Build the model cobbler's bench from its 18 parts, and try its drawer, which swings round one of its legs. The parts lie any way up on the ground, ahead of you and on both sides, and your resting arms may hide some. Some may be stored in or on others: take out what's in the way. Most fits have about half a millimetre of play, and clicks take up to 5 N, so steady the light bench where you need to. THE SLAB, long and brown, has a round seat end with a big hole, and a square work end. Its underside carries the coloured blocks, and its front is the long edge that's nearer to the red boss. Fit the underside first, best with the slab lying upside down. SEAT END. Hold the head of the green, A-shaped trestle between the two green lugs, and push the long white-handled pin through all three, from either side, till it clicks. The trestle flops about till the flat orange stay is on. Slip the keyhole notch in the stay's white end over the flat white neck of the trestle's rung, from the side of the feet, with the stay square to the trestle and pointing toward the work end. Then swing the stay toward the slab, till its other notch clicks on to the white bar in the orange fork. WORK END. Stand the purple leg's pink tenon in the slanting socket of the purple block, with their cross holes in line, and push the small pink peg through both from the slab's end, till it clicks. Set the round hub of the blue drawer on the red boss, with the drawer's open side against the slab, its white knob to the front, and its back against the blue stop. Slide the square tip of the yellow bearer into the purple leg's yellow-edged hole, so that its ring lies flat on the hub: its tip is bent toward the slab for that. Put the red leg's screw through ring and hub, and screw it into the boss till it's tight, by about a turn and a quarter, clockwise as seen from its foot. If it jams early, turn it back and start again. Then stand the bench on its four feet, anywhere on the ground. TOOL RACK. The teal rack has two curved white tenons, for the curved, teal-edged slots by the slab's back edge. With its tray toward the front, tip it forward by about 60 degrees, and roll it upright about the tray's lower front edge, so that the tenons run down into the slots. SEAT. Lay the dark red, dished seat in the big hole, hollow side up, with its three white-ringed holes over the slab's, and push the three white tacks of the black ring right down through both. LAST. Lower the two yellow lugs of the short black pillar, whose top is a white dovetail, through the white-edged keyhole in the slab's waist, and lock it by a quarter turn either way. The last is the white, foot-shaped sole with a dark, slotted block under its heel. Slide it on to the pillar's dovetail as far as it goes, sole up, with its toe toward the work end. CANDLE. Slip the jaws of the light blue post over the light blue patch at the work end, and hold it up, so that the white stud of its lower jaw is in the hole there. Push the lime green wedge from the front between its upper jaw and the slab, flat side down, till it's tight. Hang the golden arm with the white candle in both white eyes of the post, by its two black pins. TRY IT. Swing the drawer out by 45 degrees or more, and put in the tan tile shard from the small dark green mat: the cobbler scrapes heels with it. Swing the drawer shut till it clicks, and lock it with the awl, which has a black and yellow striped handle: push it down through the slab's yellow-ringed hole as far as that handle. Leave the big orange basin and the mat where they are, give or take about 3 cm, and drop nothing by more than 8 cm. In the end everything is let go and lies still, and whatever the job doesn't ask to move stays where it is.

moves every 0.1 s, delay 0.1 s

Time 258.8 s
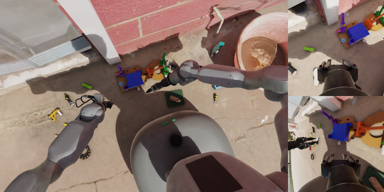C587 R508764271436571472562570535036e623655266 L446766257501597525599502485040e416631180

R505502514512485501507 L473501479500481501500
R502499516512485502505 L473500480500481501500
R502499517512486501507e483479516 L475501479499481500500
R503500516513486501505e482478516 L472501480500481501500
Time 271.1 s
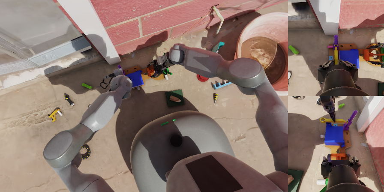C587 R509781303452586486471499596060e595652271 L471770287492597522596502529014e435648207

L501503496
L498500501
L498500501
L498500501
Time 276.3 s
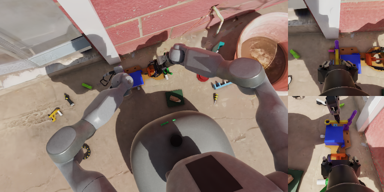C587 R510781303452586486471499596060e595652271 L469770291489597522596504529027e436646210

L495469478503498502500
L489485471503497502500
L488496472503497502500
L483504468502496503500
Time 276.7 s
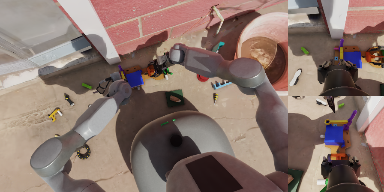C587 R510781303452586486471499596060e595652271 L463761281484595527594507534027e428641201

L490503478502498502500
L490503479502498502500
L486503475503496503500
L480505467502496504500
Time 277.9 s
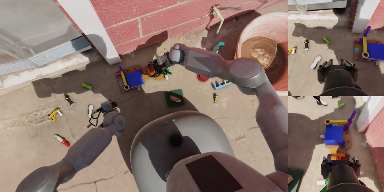C587 R510781303452586486471499596060e595652271 L444764255468588534587514547030e420639179

L489504477501498502500
L488504478501498502500e498500483
L483502477503496503500e498500480
L480505467503495504500
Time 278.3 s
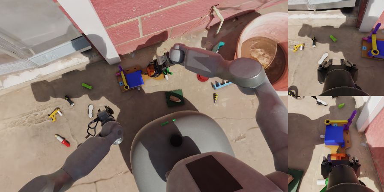C587 R510781303452586486471499596060e595652271 L437765245462586535584516552032e418638172

L488502481502497502500
L488503479501497502500
L483502476503496503500
L479505467503496504500
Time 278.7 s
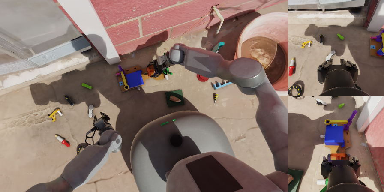C587 R510781303452586486471499596060e595652271 L430766236457582537580517557032e417637167

L487504478501498502500
L486504479501497502500
L482503477503496504500
L478505467502496505500
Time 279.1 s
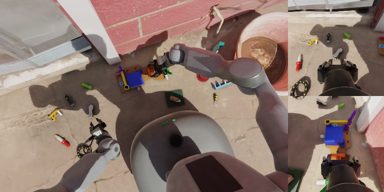C587 R510781303452586486471499596060e595652271 L423767227452579538577518561032e417636162

L486504477501497503500e501501487
L485503479502497502505e502501486
L481502477504496503505
L475504469503495505500
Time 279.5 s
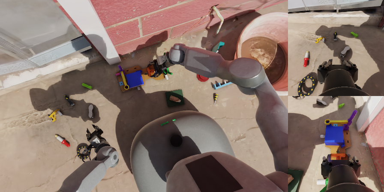C587 R510781303452586486471499596060e595652271 L416769217447575538573519565035e417636158

L485504479501497503500
L485504479501498503500
L481503476503497503500
L477505467502496504500e505503481
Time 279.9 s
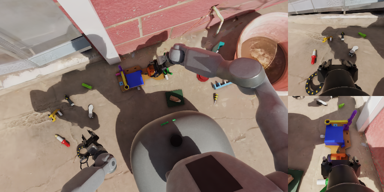C587 R510781303452586486471499596060e595652271 L408770206441571539569519570036e418636154

L484503477501497503500e505504483
L484502480502496503500
L480501478504496504500
L478504471503495504500
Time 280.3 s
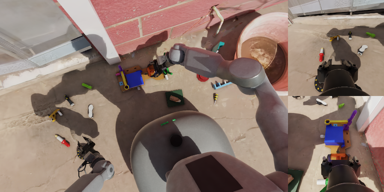C587 R510781303452586486471499596060e595652271 L402771198436567538565520573036e419637149

L485504478501497503500e506505485
L489503483501498502500e507505483
L489503485502497502500
L488502486502497502500
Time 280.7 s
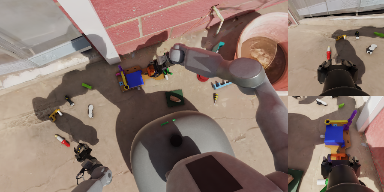C587 R510781303452586486471499596060e595652271 L396772189432564537561521576036e421638144

L491502489502498501500
L492501491502498501500
L494501493
L495501495501498501500
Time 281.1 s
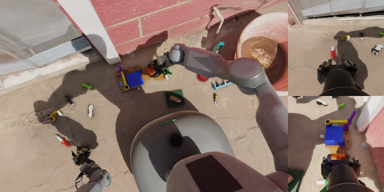C587 R510781303452586486471499596060e595652271 L392773185431562537559520578036e423640140

L495501495
L496501494501499501500
L495500494501499502500e508504486
L497501496e508504487
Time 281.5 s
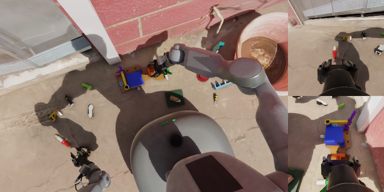C587 R510781303452586486471499596060e595652271 L391773183429560537558520579036e424640137

L498501498
hold
hold
hold
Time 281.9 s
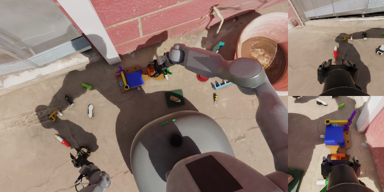C587 R510781303452586486471499596060e595652271 L390773182428560536557520579036e427641133

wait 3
L495504501506499496500
L490507502513499493500
L484507499514498493500e518506473
L483507496514498493500
L483506499513498495500
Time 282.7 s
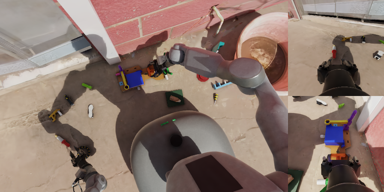C587 R510781303452586486471499596060e595652271 L388777184435560547558499582036e431643127

L483506498510498496500
L484510504505499497500e520517489
L480512508e520520493
L480510509
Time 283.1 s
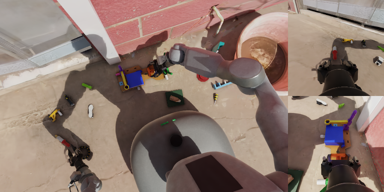C587 R510781303452586486471499596060e595652271 L383781185439559553557486581036e437649123

L482509510
L487507508
L492505506e510512501
L496503503501500501464e509508498
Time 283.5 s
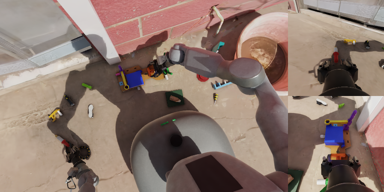C587 R510781303452586486471499596060e595652271 L377784189438558553556486581036e441654124

L497500500501499500464
L497500498500499500475
L499499500500500500483
L500499501500500500483
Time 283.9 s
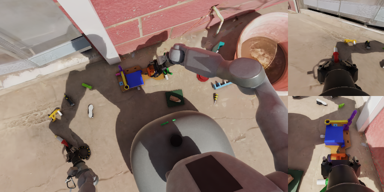C587 R510781303452586486471499596060e595652271 L377785189438558553556486582019e442656124

L500500501500500500483
L500495501
L499490501
L500480500
L500472501e495477482
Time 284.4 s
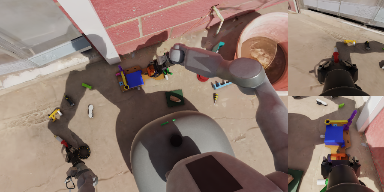C587 R510781303452586486471499596060e595652271 L376782189438558552556486582019e441653123

L501467503e496475481
L501467504
L501479505
L502493504
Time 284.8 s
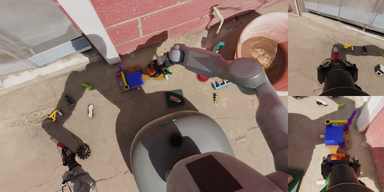C587 R510781303452586486471499596060e595652271 L376770189438558553556486582019e438644117

hold
hold
hold
L507497507498506506490
L514494514495511511490
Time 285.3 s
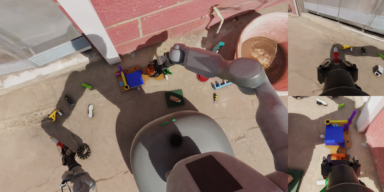C587 R510781303452586486471499596060e595652271 L377769190438557553558488581019e437643117

L519495517494513512490
L518493519494514512490e508507496
L518493518494514512490e512508492
L516493516495512512490
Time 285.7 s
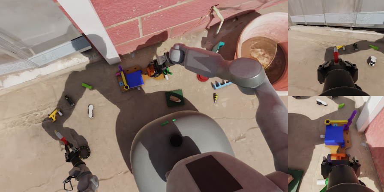C587 R510781303452586486471499596060e595652271 L385767197439550562574509566019e438645118

L516493517495513513490
L518493518494513513490
L518494517494513512490e507505496
L518493519494514512490e509505495
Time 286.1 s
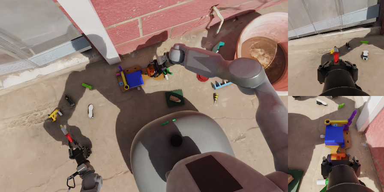C587 R510781303452586486471499596060e595652271 L391764203442545568582526551019e439646117

L515492515495512513490
L516492517495513513490
L518494517494513512490
L517493518494513512490
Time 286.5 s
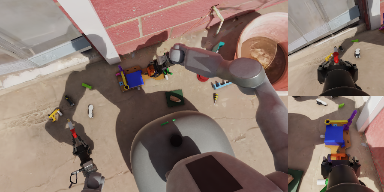C587 R510781303452586486471499596060e595652271 L398761209448541575583546532019e441647117

L517492519494514513490
L518493519494514513490
L518493518494514512490e497498502
L518492518495514512490e497497502
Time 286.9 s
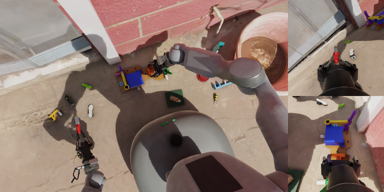C587 R510781303452586486471499596060e595652271 L405759216457539581577563511019e439646118

L516491517495513513490
L516492518494513513490
L518492519494514513490
L518492519495514513490
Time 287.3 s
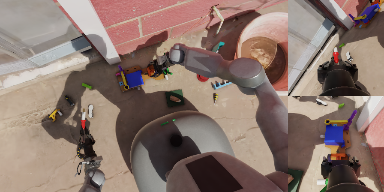C587 R510781303452586486471499596060e595652271 L412756223466539586564576491019e436644120

L518492518495513512490
L518492518494513512490
L519492519494514513490
L519492519495514513490
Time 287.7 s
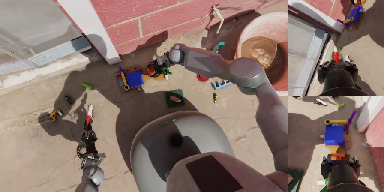C587 R510781303452586486471499596060e595652271 L419754229475541588545585473019e432641123

L519492518495514512490
L518492518494514512490
L518491519494514513490
L519491519495514513490
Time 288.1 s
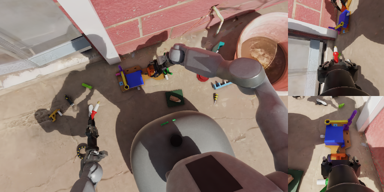C587 R510781303452586486471499596060e595652271 L427751237486546588518588457019e428637127

L520491518495514512490
L519492518494514512490
L518491518495514513490
L518490518495513513490
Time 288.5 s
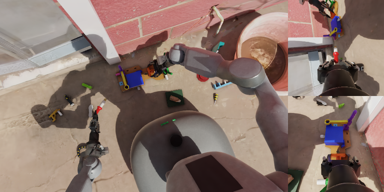C587 R510781303452586486471499596060e595652271 L434749243494551586495586449019e424634131

L519492518494513512490
L519490519495514512490
L518490519495514513490
L518491518495514513490
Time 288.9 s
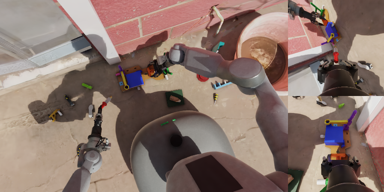C587 R510781303452586486471499596060e595652271 L441746249500558582469578445018e421631135

L519490519495514512490
L519491517495513512490
L519490518495513513490
L520491518494514512490
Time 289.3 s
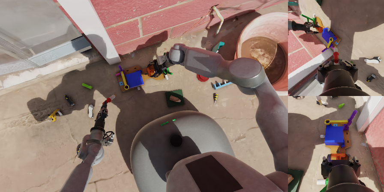C587 R510781303452586486471499596060e595652271 L448744256504565576445565448018e420631139

L520490520495514512490
L518490519495514512490
L520491518495514512490
L519490519496513513490
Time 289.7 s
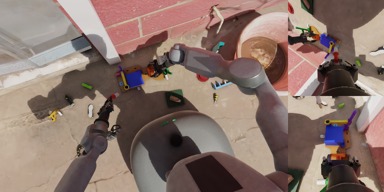C587 R510781303452586486471499596060e595652271 L455741262506573568424548456018e420634143

L520491519495513512490
L520491519495514512490
L518490520495514513490
L519491518495514512490
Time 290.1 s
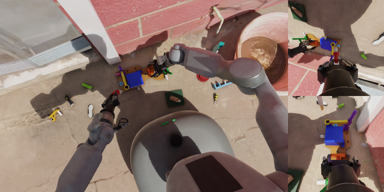C587 R510781303452586486471499596060e595652271 L462738269504579561409529469018e421641150

L520490519495514512490
L518491519495513513490
L519493520495513512490
L517496518495513511490
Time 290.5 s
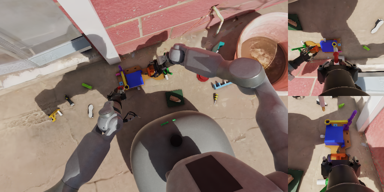C587 R510781303452586486471499596060e595652271 L470736275501585553401509486018e423648160

L509498512498508507490
L503506506500503504490
L500512501e497495512
L501513501499501501490e496493513
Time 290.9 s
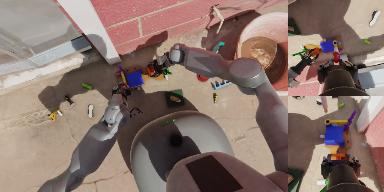C587 R510781303452586486471499596060e595652271 L474736279498586551400500496019e426652168

L498508501
L498507501
L500506502
L499507501e497495507
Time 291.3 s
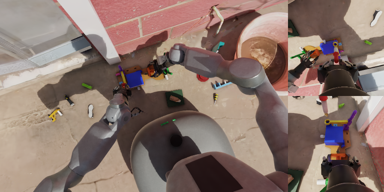C587 R510781303452586486471499596060e595652271 L474740280498587550400499497019e425651171

L499508500e497494508
L498507500
L498504500
hold
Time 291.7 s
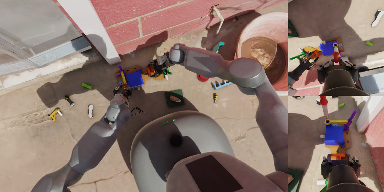C587 R510781303452586486471499596060e595652271 L474743279498587550400499497019e424650173

hold
hold
L500503501
L500506501
L500507500
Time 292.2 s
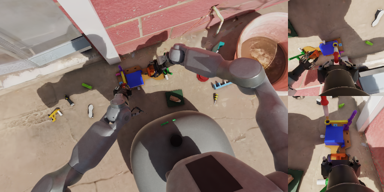C587 R510781303452586486471499596060e595652271 L474743280498586550400499497019e425650173

L500508499
L501511499
L501514498e500500506
L500514498e500499507
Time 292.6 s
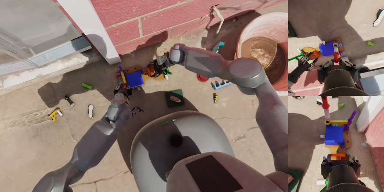C587 R510781303452586486471499596060e595652271 L474747280498586550400499497019e425651174

L499513499
L499510500
L499507499
L499506499
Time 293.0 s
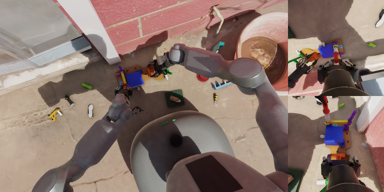C587 R510781303452586486471499596060e595652271 L474751280498586550400499497019e426651175

L499507500
L499507500
L498509498
L498512496
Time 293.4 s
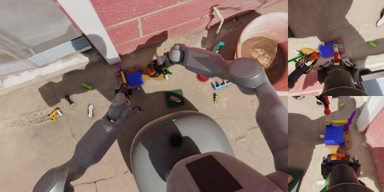C587 R510781303452586486471499596060e595652271 L474751282498586552400499497019e426652176

L498514494
L498514491497500500490
L498513489496500500490
L498513488496500501490
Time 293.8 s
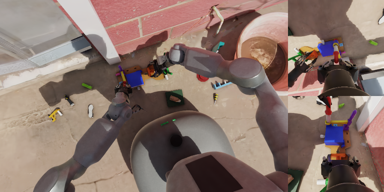C587 R510781303452586486471499596060e595652271 L474752284498585553400500497018e427652177

L498513488496500501490
L498513487496500500490
L498513487496500500490
L498513487496500500490
L498513487496500500490
L498513487496500500490
L498513487496500500490
L498513486496500500490
